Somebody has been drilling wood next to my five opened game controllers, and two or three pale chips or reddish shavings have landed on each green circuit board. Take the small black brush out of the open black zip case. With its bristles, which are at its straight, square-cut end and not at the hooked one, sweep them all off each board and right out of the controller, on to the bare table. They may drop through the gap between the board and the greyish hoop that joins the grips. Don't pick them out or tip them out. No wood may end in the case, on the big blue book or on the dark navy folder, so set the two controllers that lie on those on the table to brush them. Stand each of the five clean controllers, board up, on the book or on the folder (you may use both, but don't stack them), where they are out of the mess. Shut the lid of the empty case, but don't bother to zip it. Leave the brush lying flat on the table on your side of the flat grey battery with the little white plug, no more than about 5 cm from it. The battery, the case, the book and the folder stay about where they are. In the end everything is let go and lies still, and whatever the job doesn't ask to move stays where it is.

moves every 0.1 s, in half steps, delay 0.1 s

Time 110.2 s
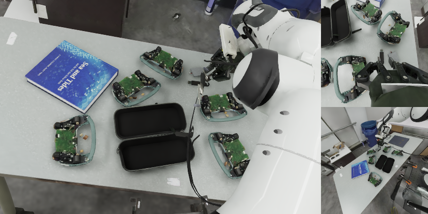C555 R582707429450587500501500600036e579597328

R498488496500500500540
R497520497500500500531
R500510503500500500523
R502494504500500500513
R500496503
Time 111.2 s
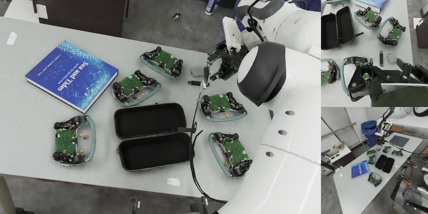C555 R582702428450587500501501600082e577593327

R477534503484518490500e457518519
R466544509480524484500e436528527
R462540517478528476500e419532527
R457526528480532472500e409532526
R449510537485532469500e401532519
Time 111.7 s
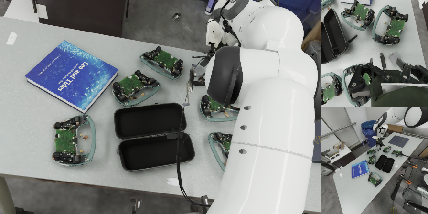C555 R575711430463593494523515596081e564597331

R437494545491530469500e397528512
R428478550498528470500e400524504
R421466551504522473500e408520498
R423462543507518479500e422514492
R437466534507514484500e443512493
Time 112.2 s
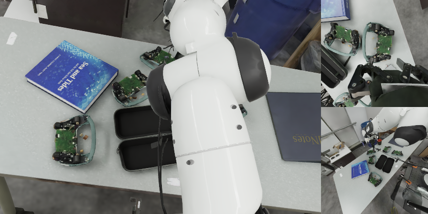C555 R555706443488599498549508587081e540603334

R465480519504508493500e470510496
R492496506e494508500
R506502500
R503502500
hold
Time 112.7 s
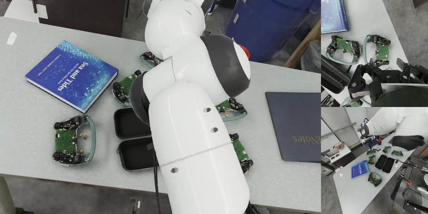C555 R549702446493600501554503584081e532604332

hold
hold
hold
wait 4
R494524506
R488548510500500497500
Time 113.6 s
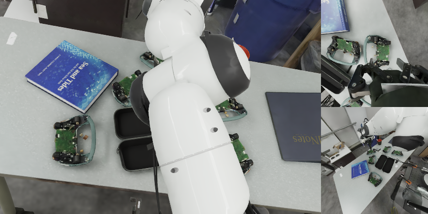C555 R548703446492600501554504584081e533606333

R490566510
R495556509
R499536507
R499518504
R499520501
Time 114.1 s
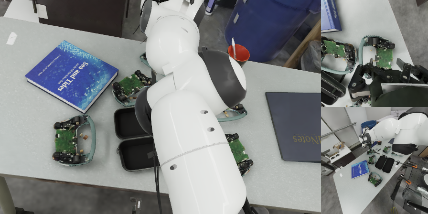C555 R546715448494600500554503584081e536615334

R499522501
R500520503
R500516503
R500512503
R499512501
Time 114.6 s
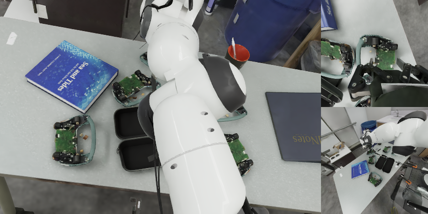C555 R546721448494600500554503584081e538620334

R501516501
R500510503
R500506503
hold
R500500500500500500460
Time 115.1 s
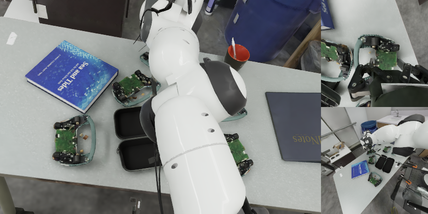C555 R546724448494600500554503584081e539623334

R499500501500500500460
R499500501500500500460
R501500501500500500460
R503500500500500500460
R501500499500500500460
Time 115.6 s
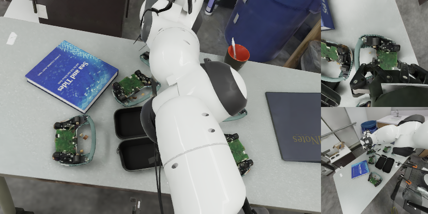C555 R546724448493600500554503584068e539622334

R500500500
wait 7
R500478500
R500456500
R499434499
R498432496
R519438485499492499490
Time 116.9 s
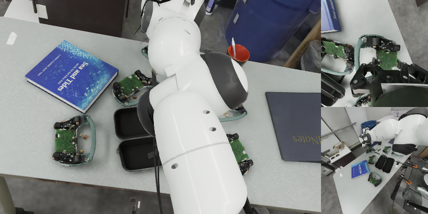C555 R546716448493600501554503584068e537617334

R538442478499484499490
R554462469499480501490
R557482466499476501490
R560500466497476500490
R559498470499476499490
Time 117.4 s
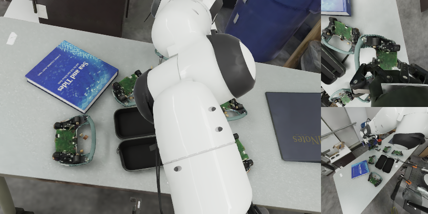C555 R558705442493600498538504592068e534603333

R559490470500474500490
R557492469499476501490
R559496467499476501490
R559496470499474501490
R559494470500476500490
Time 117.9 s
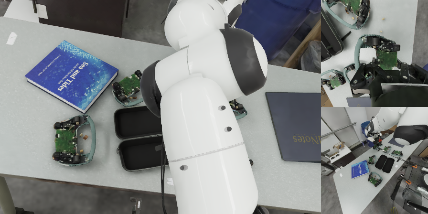C555 R574705434494600495515506599068e537598332

R559492470500476500490
R559494470499474501490
R559496470499476501490
R562494470499476501490
R557494469500476500490
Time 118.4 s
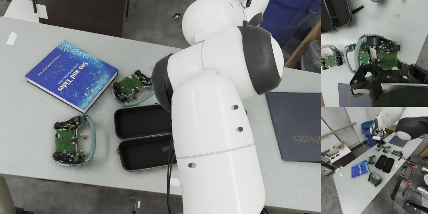C555 R590705425495600492491507599068e542594332

R556494470500476500490
R559496470500476500490
R562496470499476499490
R562494470499476499490
R559494470500476500490
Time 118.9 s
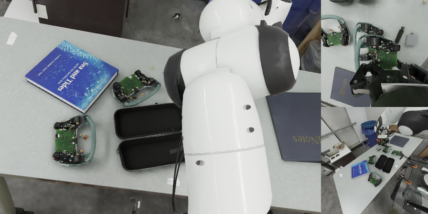C555 R606705417498599490468509594068e547592332

R560494469500474500490
R560494469500476500490
R559496470499476501490
R557494472499474501490
R559494473499476499490
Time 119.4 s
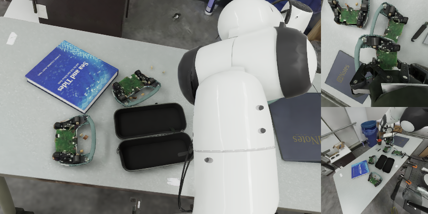C555 R622704409500599488446510584068e552590331

R559494473500478497490
R559496470500476500490
R560496469500476500490
R563494469500476500490
R560494472500474500490
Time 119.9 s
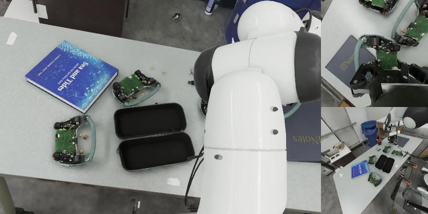C555 R639704400504599488428512569068e559589331

R557496472500476500490
R562496470501476499490
R562494470500476497490
R557494472499476499490
R560496472500476500490
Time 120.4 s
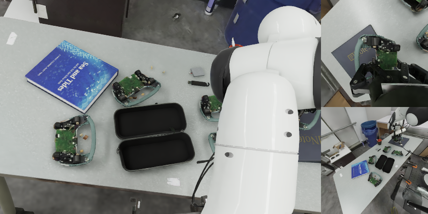C555 R653704393508599488415513552068e565589329

R563496472501476499490
R562496470501476499490
R557494472500476500490
R559494473500474500490
R562494473501476499490
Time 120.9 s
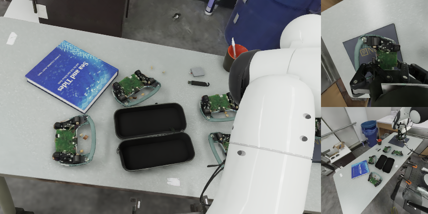C555 R671704384512599490405514528068e574589327

R562498473501476499490
R560498472501476499490
R562498473501476499490
R552518477500482500490
R535534486500488500490
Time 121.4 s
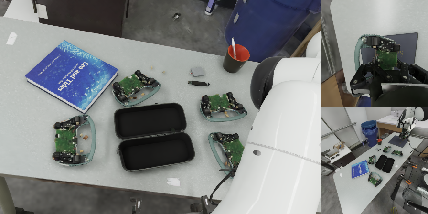C555 R685704377515599493401515507068e583589324

R525538494500490497490
R520522497500492497490
R511512500
R506514503
R503520500
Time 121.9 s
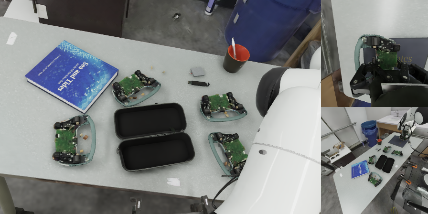C555 R691712374516599494401515498068e588595323

R503516503
R503510503
R504508501
R504512501
R506512503
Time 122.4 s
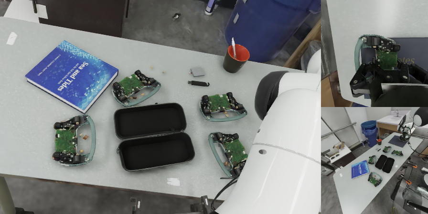C555 R691716374515599494401515498068e589598323

R503504503
hold
hold
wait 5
R501502501500502500514
R501502501500500500514
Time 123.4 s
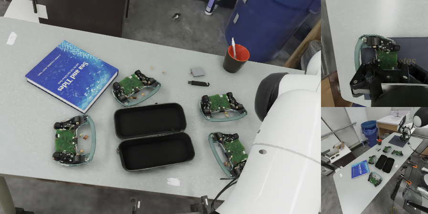C555 R691717374516599494401516498068e590599323

R501502501500500500514
R503500500500500500508
hold
hold
hold
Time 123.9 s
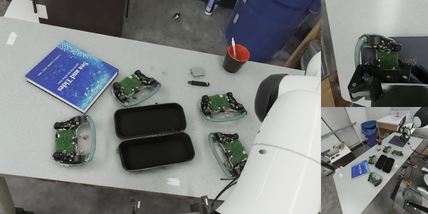C555 R692717374516599494401516499082e590599323

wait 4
R496476499
R494452500
R490418499
R489404497
R486400495
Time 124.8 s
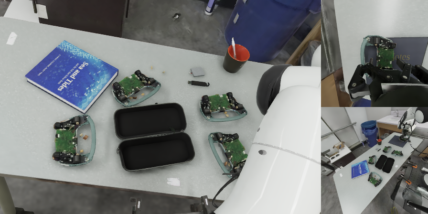C555 R691708375516599494401516499082e588593322

R486402495
R491446497
R497488497
R503516497
R504508501
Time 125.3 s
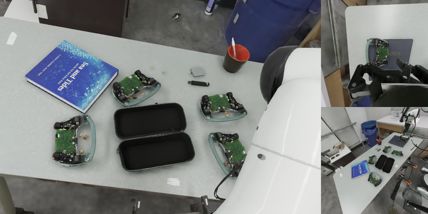C555 R688689374515599494401515499082e583581320

R502498504
hold
hold
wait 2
R496504496e500496497
R478512488502502504500e500482492
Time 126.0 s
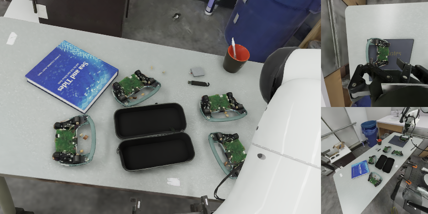C555 R689690374515599494401515499081e583580320

R451522476502502510500e498464482
R426528468502500513500e496448472
R399530470502498513500e491436463
R371530474502494513500e486428456
R347522478503488514500e483422448
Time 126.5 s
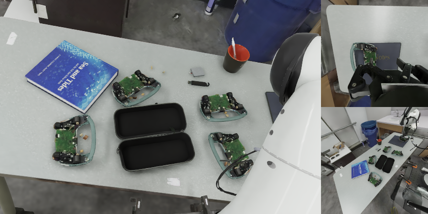C555 R674696369507600495400507499081e582572316

R334510480503484514500e480420440
R328500480504480510500e476424436
R330490479503476506500e470430436
R337486474503474503500e467436436
R359482471504476501500e469446440
